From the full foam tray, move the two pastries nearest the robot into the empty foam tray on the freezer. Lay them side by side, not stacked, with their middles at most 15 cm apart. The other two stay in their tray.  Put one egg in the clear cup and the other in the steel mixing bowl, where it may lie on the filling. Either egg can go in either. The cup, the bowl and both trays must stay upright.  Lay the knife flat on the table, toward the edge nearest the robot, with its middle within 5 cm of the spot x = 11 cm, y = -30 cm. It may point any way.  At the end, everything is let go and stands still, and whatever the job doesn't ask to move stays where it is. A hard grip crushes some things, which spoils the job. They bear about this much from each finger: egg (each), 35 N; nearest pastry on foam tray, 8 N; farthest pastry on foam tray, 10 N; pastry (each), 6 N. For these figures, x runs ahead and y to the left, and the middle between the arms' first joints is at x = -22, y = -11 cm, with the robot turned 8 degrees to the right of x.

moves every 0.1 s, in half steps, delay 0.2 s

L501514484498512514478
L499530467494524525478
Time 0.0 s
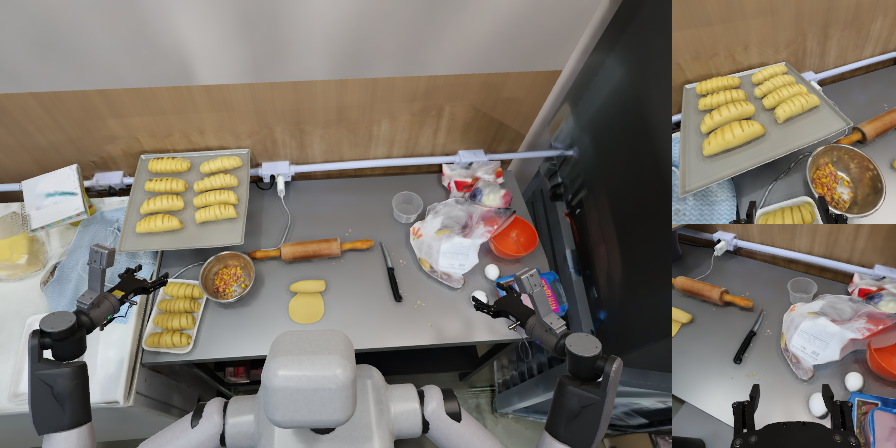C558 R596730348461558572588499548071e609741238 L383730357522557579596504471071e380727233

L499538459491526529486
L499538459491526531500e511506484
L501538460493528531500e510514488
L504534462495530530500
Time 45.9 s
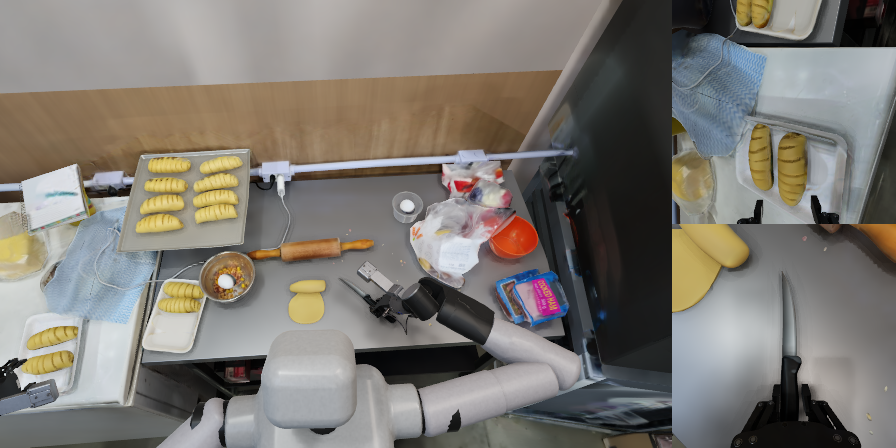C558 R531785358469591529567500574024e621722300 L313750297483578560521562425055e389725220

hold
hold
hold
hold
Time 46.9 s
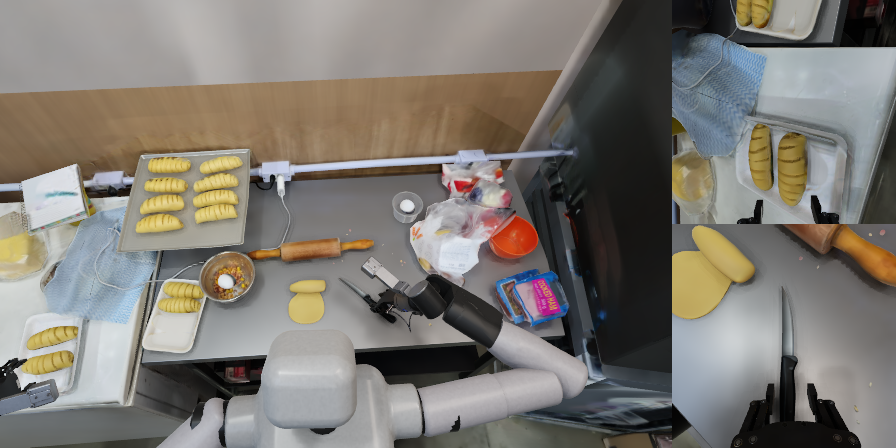C558 R531772359463587533567501574037e622720294 L313750297483578560521562425055e389725220

R503464505507500505500
R502486502
hold
hold
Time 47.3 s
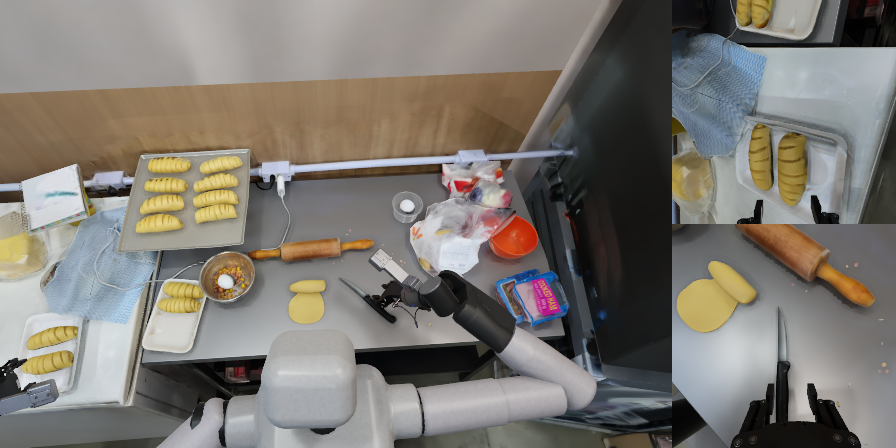C558 R532764360460584536567500574037e623719290 L313750297483578560521562425055e389725220

hold
hold
hold
hold
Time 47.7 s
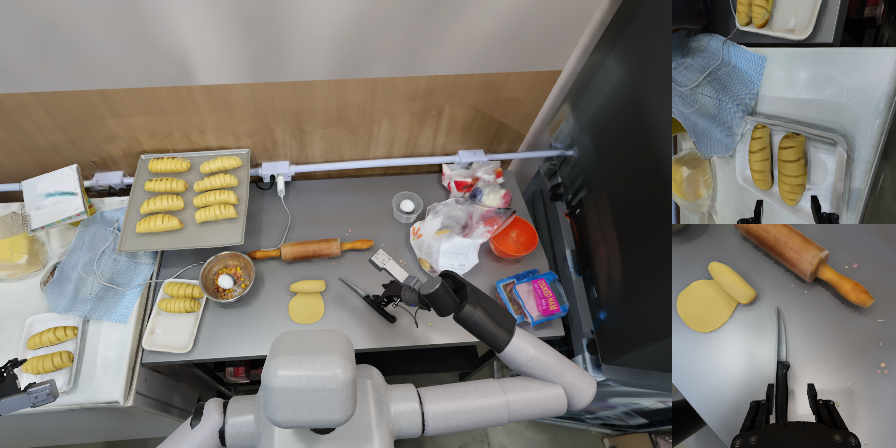C558 R532764360460584536567500574037e623719290 L313750297483578560521562425055e389725220

hold
hold
hold
hold
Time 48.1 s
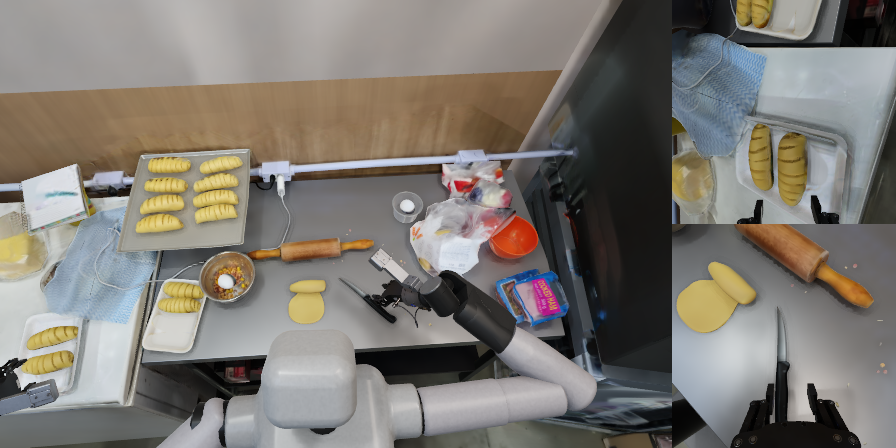C558 R532763360460584537567500574037e623719290 L313750297483578560521562425055e389725220

hold
hold
hold
hold
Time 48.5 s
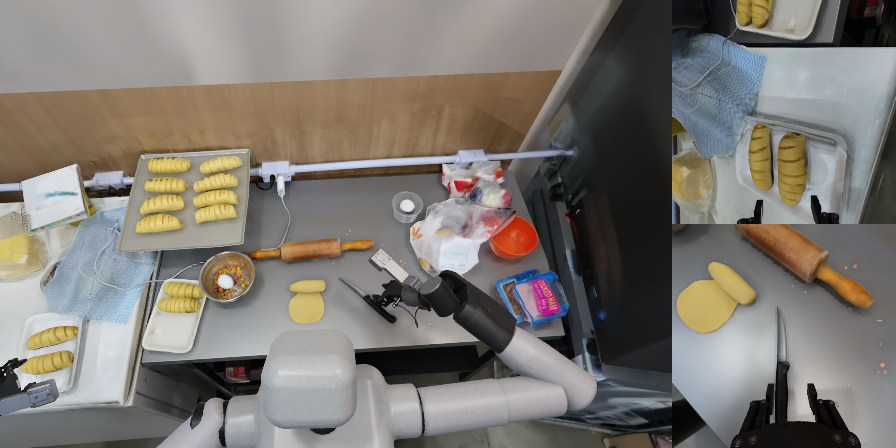C558 R532763360460584537567500574037e623719290 L313750297483578560521562425055e389725220

done
